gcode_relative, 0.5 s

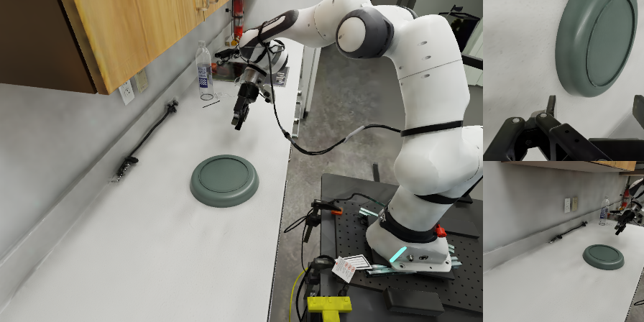R 552 -291 305, 19 72 -67, -1 68 73, 77. Camera 341 520 870, 17 -73 -66, -97 -23 0

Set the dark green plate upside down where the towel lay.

G91 G1 X-0.2 Y0.5 Z-1.8 A0.1 B-0.1 C0.2 S76.2
